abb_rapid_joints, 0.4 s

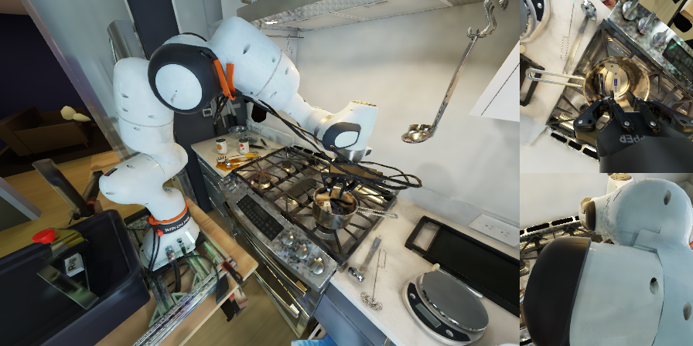R joints -68 25 31 -106 -15 128 -58, 490 -408 181, 0 0 -100, -45 89 0, 35. Camera -59 -538 639, 57 58 -58, 69 -72 -3
MoveAbsJ [-67.5,25.2,30.7,-105.5,-14.7,127.6,-58.1], vmax, fine, tool0;
g_MoveTo 35.4;

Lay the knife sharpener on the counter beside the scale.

MoveAbsJ [-66.1,30.0,29.1,-106.7,-18.1,133.0,-55.1], vmax, fine, tool0;
g_MoveTo 35.6;
